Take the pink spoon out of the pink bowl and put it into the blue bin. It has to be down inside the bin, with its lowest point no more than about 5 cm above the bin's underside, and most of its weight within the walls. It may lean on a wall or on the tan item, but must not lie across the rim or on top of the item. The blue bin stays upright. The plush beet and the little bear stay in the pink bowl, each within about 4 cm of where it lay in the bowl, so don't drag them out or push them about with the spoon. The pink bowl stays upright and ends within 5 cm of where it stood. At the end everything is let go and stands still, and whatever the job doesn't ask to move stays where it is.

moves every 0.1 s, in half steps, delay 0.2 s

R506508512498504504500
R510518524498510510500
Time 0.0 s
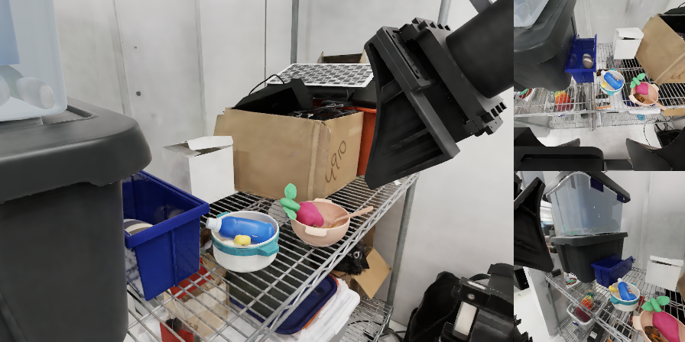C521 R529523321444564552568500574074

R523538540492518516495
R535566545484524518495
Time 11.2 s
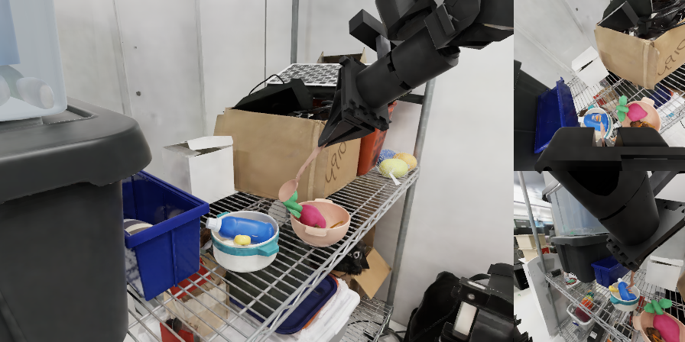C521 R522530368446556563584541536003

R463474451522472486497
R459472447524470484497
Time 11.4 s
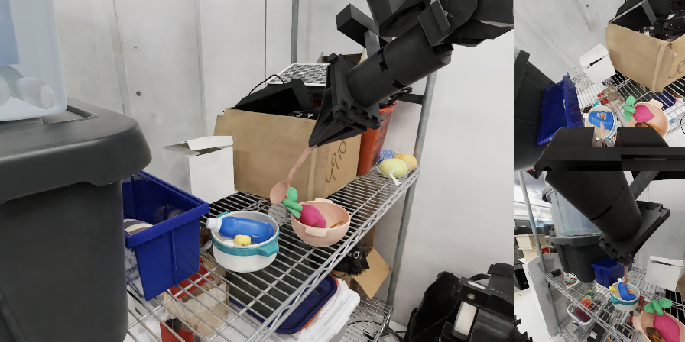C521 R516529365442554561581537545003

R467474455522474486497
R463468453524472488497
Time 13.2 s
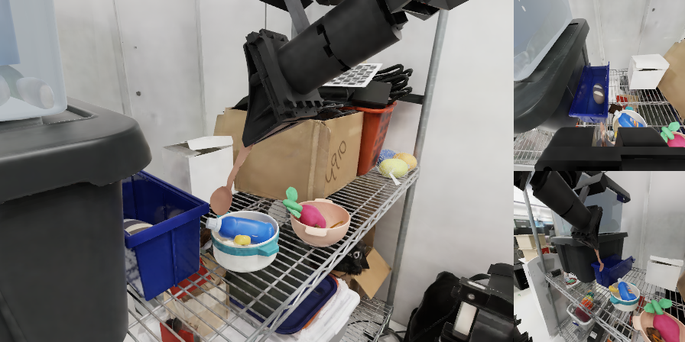C521 R493523346429552547560510579003

R506494502
R506494502
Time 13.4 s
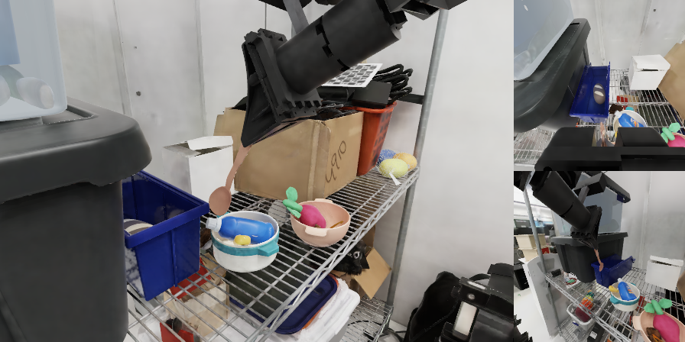C521 R493523346429552547560510579003

R506494502
R504494502
R504494500
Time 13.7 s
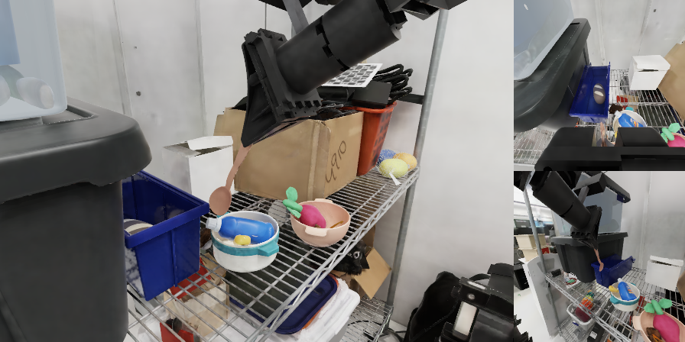C521 R494523346429552547560509580003

R504494500
R504494500
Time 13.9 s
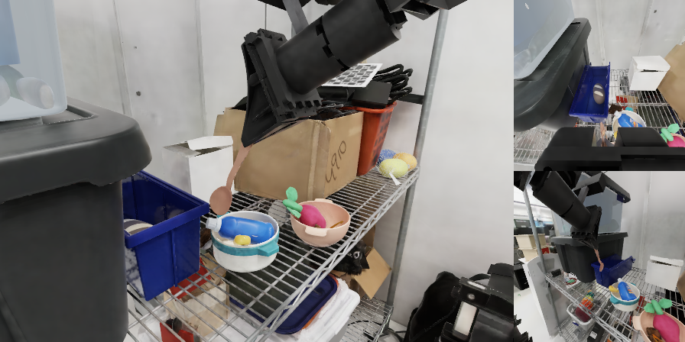C521 R494523346429552547559508580003

R502494500
R502494498
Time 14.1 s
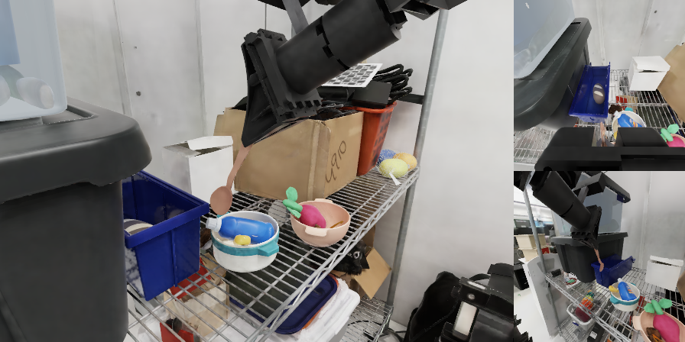C521 R494523346429552547559508580003

R502494498
R502494498
R502494498
R502494498
R502494498
R502494498
R502496498
hold
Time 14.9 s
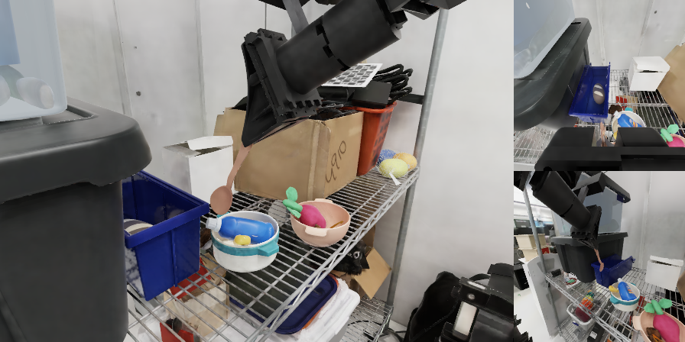C521 R494522346428551547559508580003

hold
hold
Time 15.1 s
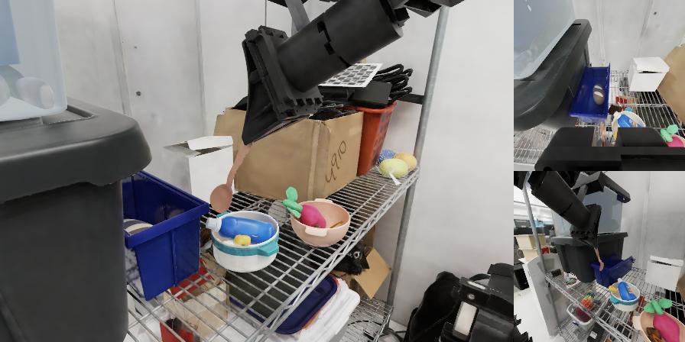C521 R494521346428551548559508580003

R500504500
R500504500
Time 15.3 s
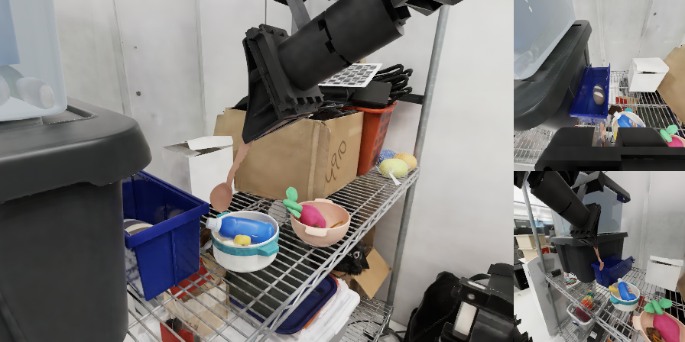C521 R494521346428551548559508580003

R500504500
R480504506
R458506513498500498497
R432506525496502498497
R411518532494502496497
R411534530492502494497
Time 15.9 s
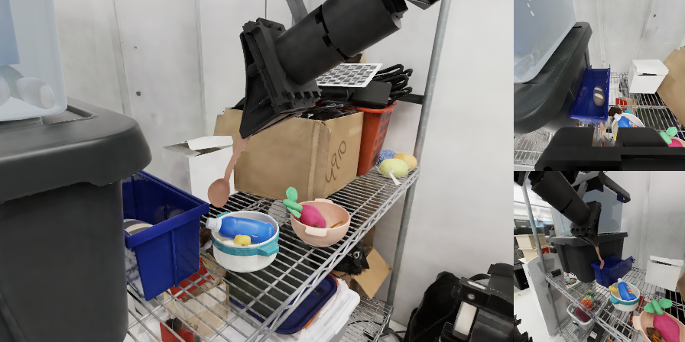C521 R490518347428549548559507581003

R413546532492504494497
R415548532492504494497
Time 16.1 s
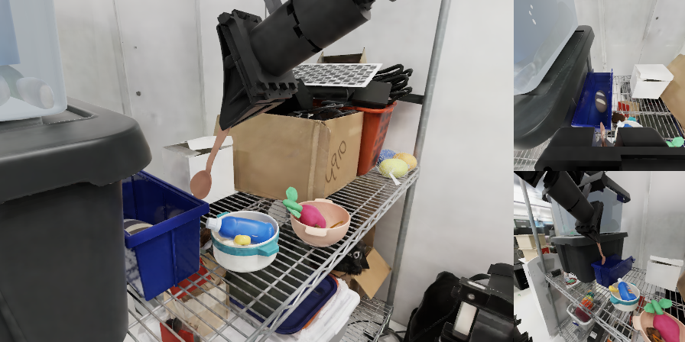C521 R483519349428551547558508581003

R417548532492504494497
R432572525490504492497
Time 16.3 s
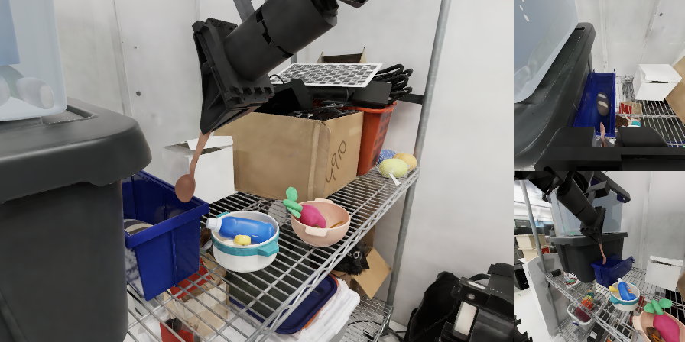C521 R475521352429553546559508581003

R446592521490504490497
R460598515490502490497
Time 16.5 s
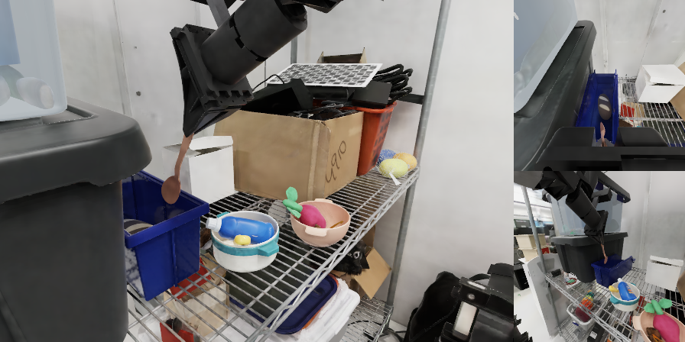C521 R471522354429553546559508580003

R466606513490502488497
R470606509490502490497
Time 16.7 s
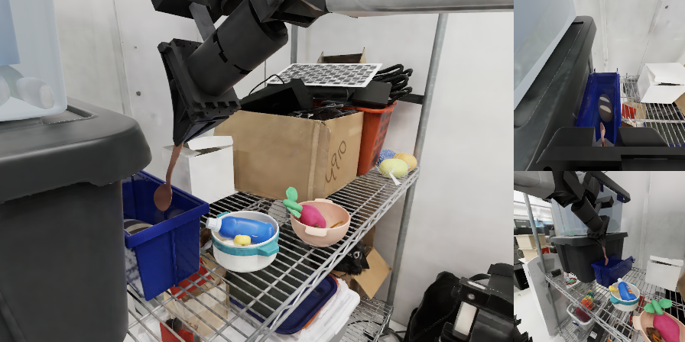C521 R468530355431557545559509580003

R470598509492500492497
R474592506492500492497
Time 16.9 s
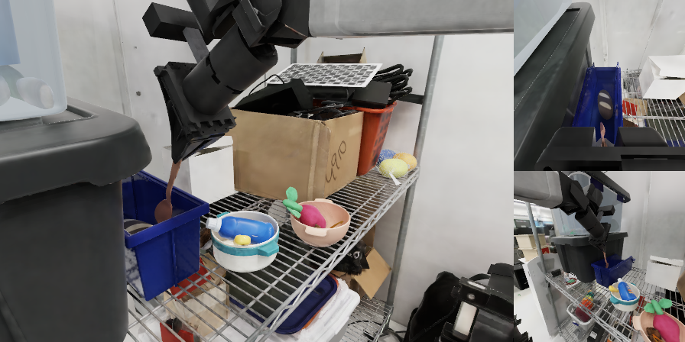C521 R467534355432559544560509580003

R478592504492500490497
R480588504492500490497
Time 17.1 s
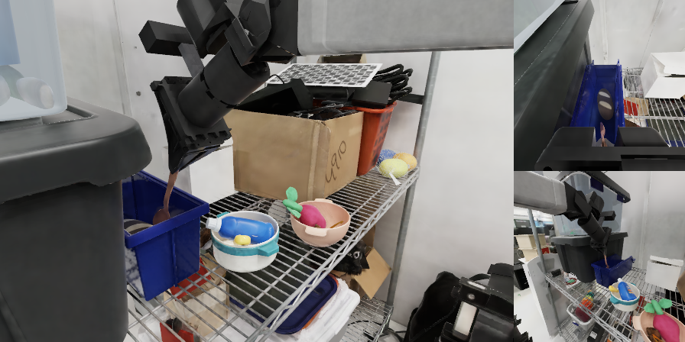C521 R466538356433559544560509580003

R480580504492500492497
R480562504494500494497
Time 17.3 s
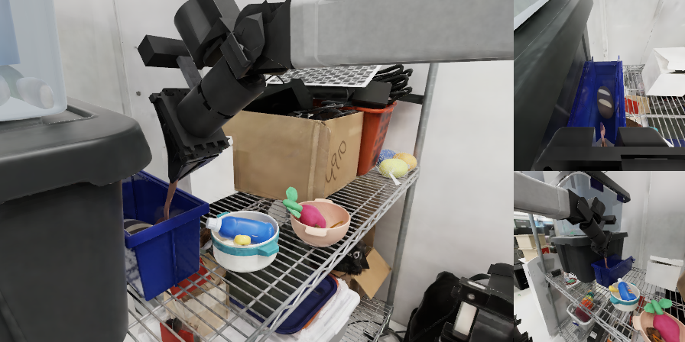C521 R466542356434562543560509580003

R480552504
R482546504
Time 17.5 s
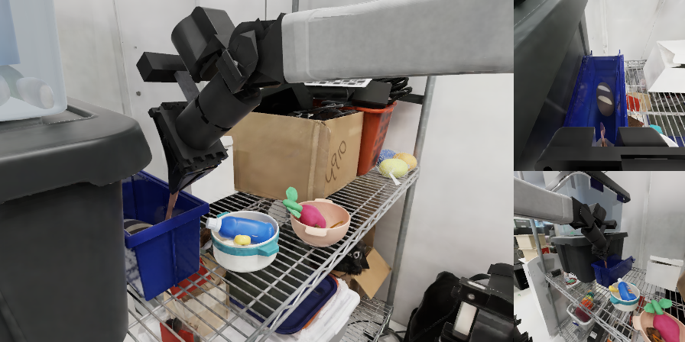C521 R465546357435563542560509579003

R482550502
R482556504
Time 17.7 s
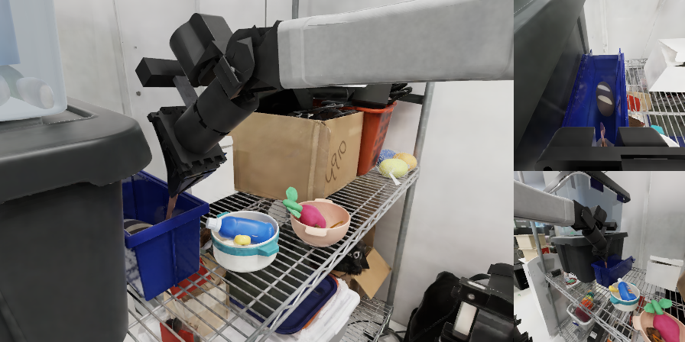C521 R465546357435563542560509579003

R484562502494500494497
R486562500494500494497
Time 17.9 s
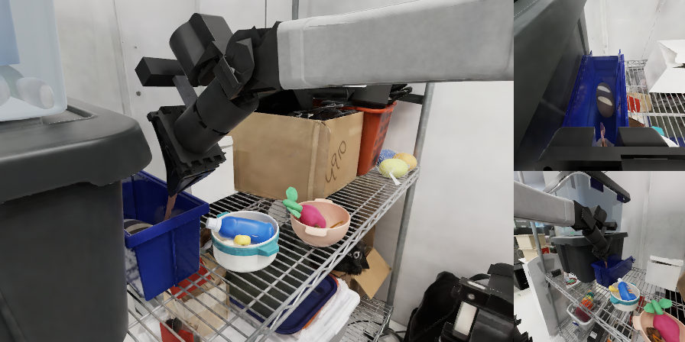C521 R464546357434562543560509580003

R488556500494500494497
R488548498496500496497
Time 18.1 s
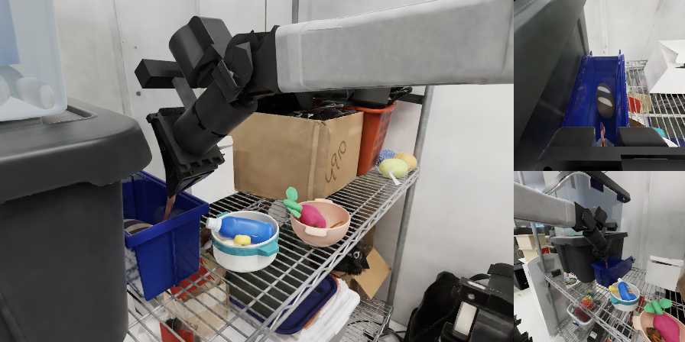C521 R464548358435563542560509580003

R488544498496500496497
R490544498496500496497
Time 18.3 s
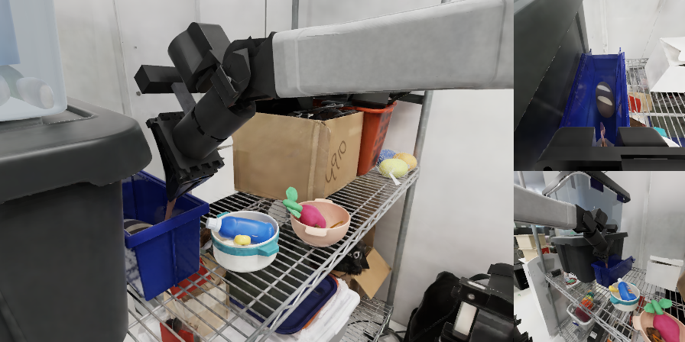C521 R464548358435563542560509580003

R490546496494500494497
R490540498496500496497
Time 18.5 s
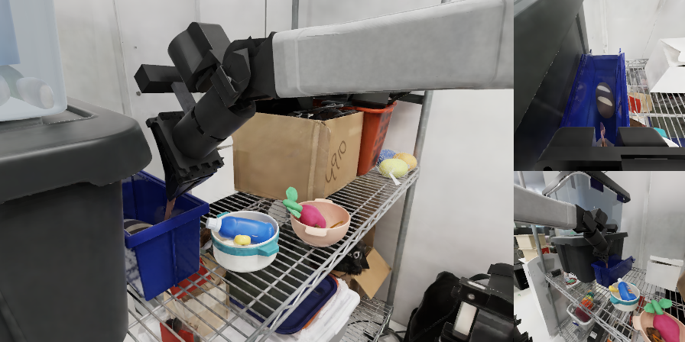C521 R463549358435563542560509580003

R494526498
R498506500
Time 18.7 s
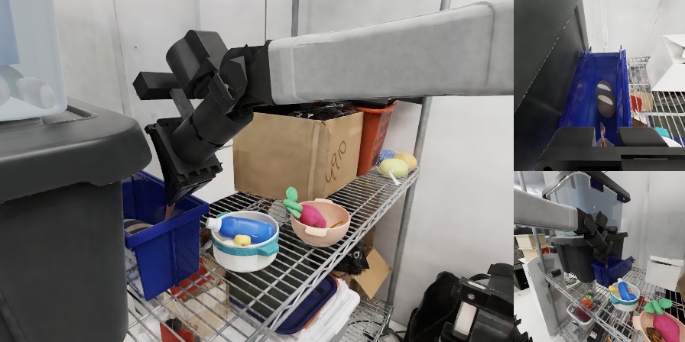C521 R463554357436565541560509580003

R500496502
hold
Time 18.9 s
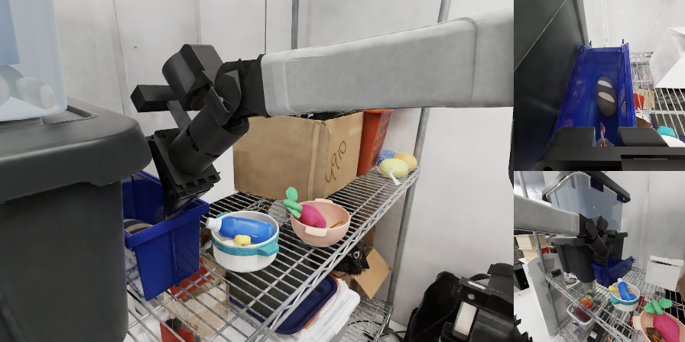C521 R462554357436565541560509580003

hold
hold
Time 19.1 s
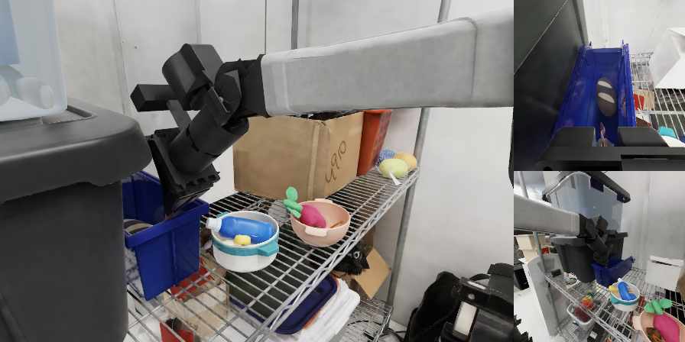C521 R462554357436564541560509579005

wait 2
R502498500500500500523
R502498500500500500523
R502498500500500500519
hold
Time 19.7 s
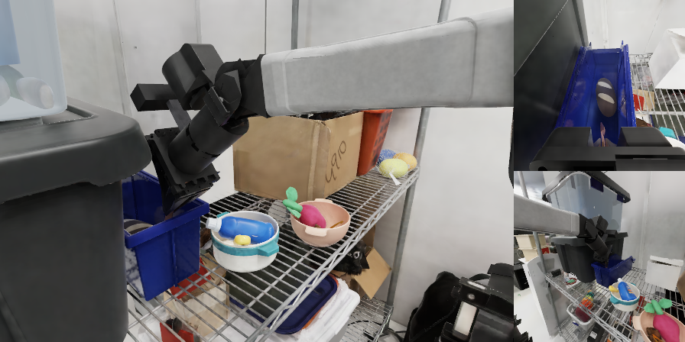C521 R462554357436564541560509579027

hold
hold
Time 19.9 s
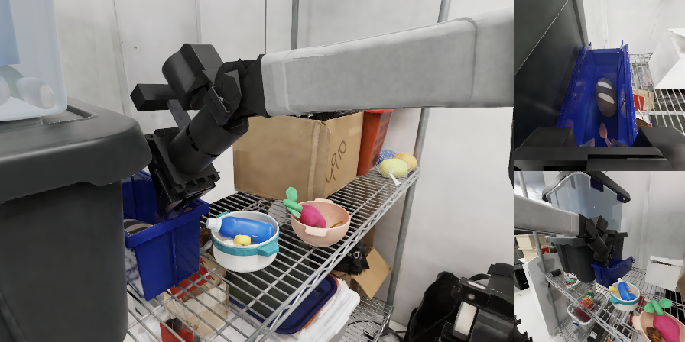C521 R462554357436564541560509579027

R504456502504502506500
R508412504508502512500
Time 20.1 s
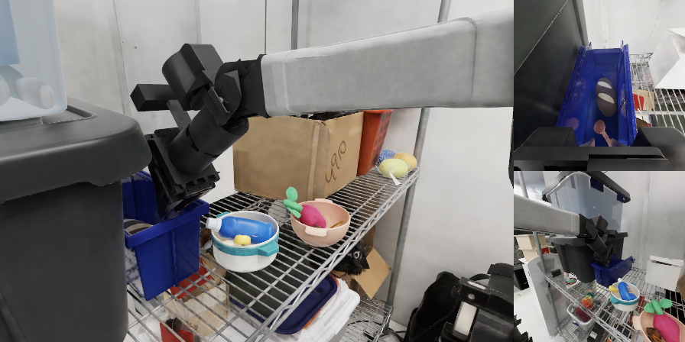C521 R462554357436565541560509579026

R536382505510504514508
R562358507512506516508
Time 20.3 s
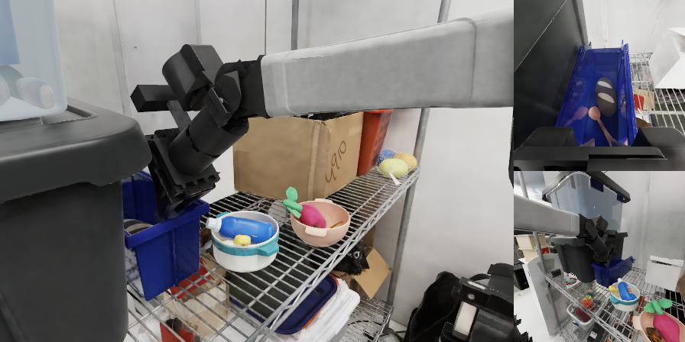C521 R462554357436565541560509579026

R586354496510508516514
R600368494506508514509
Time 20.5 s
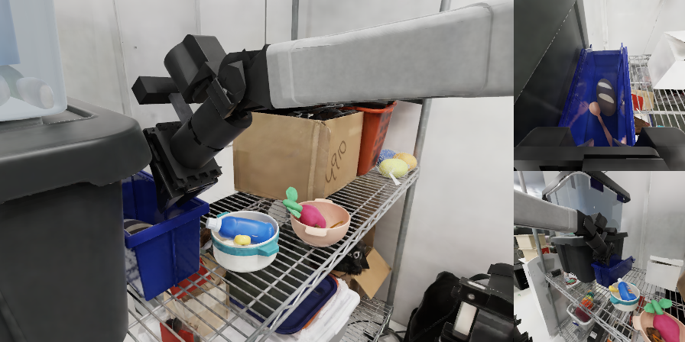C521 R465547356435563542560509579035

R588404492502506510509
R566434489500502506500
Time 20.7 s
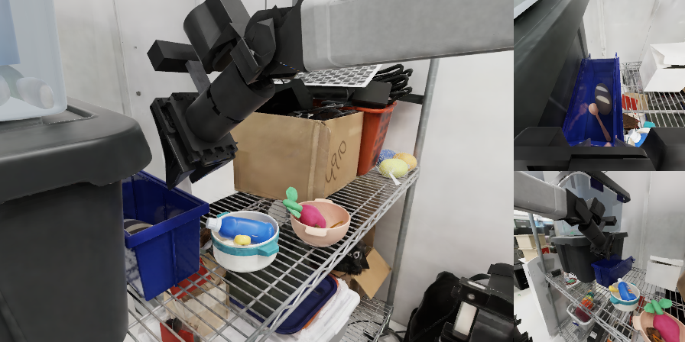C521 R473536356434559546563509577045

R534466487
R516484490
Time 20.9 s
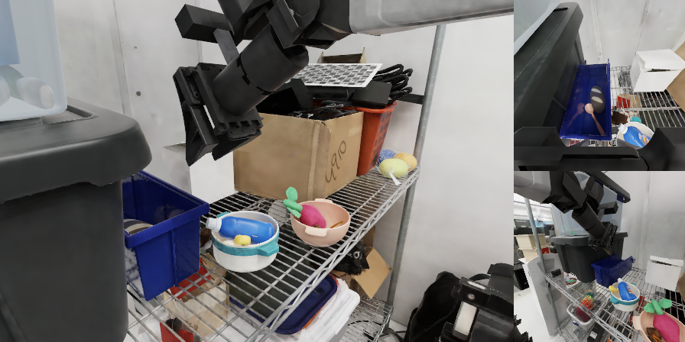C521 R480530356434557549564509576047

R510488492
R510486494
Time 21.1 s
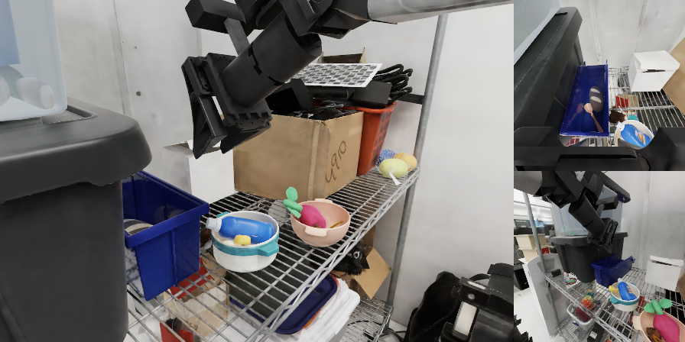C521 R480529355434558548564510576047

R510484494
R510484496
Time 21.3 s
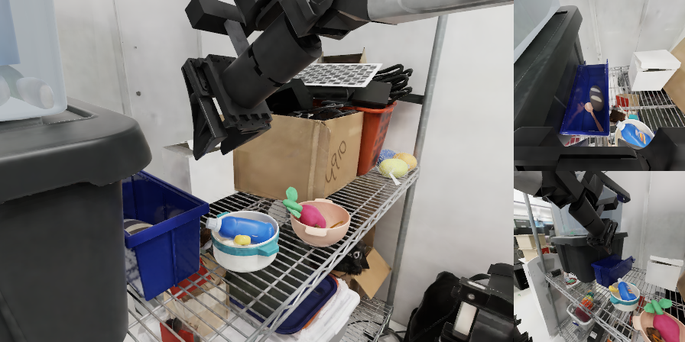C521 R480530355434558548564510576047

R508482498
R506482500
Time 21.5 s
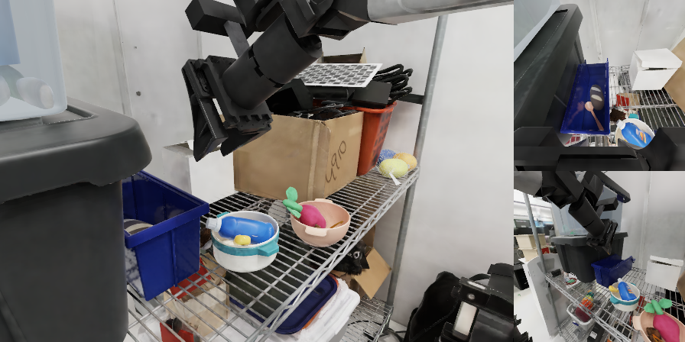C521 R481530355434559547564511576047

R504486500
R502492498
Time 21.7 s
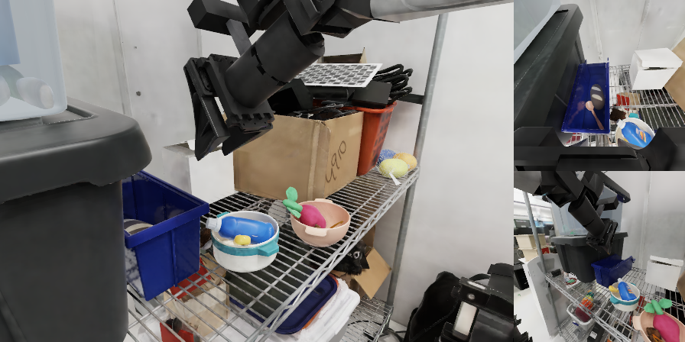C521 R481529355433558547563511577047

hold
hold
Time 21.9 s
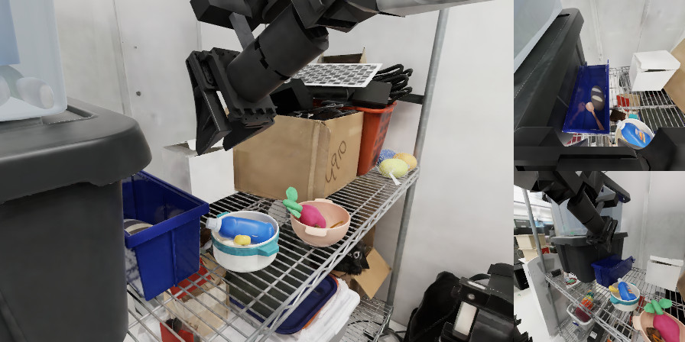C521 R482527355433557547563511577047

R500504500
hold
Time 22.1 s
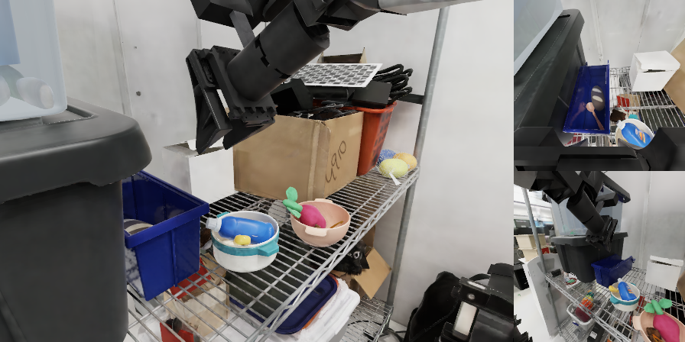C521 R482527354433557547563511577047

hold
hold
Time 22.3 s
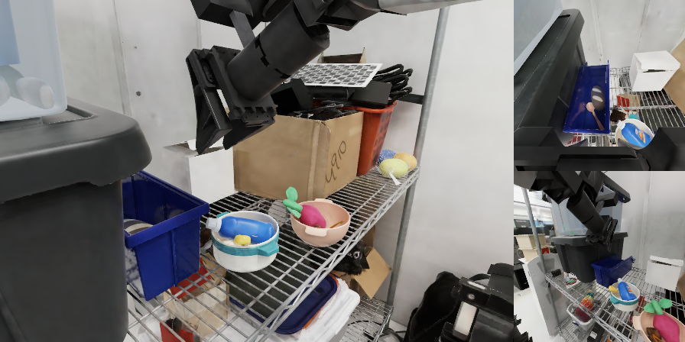C521 R482527354433557547563511577047

hold
hold
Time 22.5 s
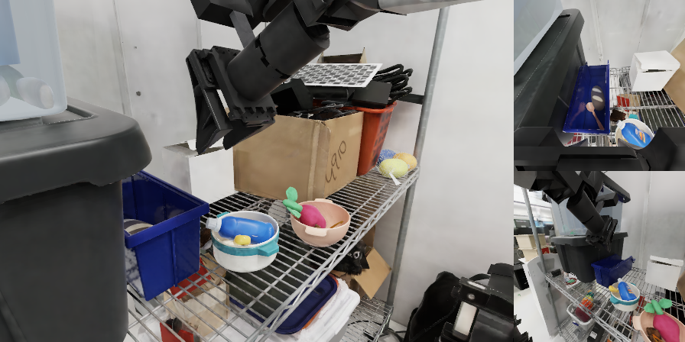C521 R482527354433557547563511577047

hold
hold
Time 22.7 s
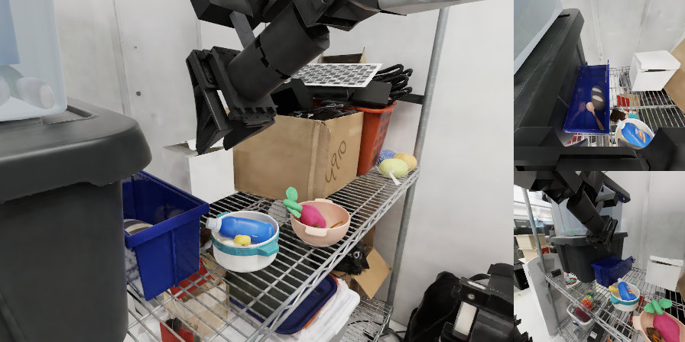C521 R482527354433558547563511577047

hold
hold
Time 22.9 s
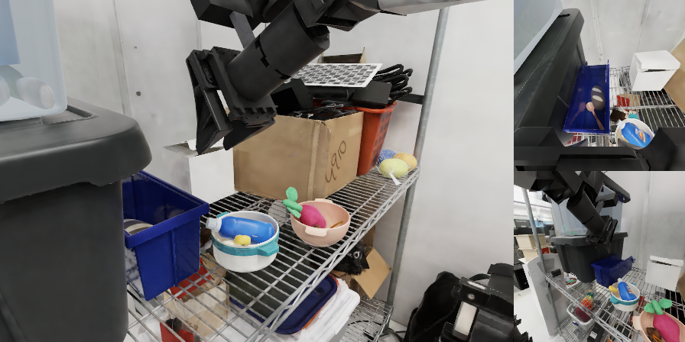C521 R482527354433558547563511577047

hold
hold
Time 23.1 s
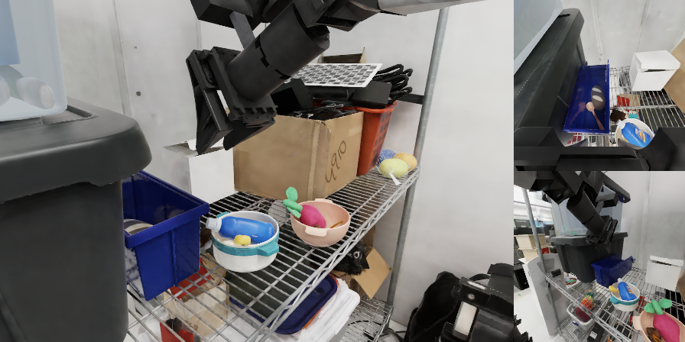C521 R482527354433558547563511577047

done
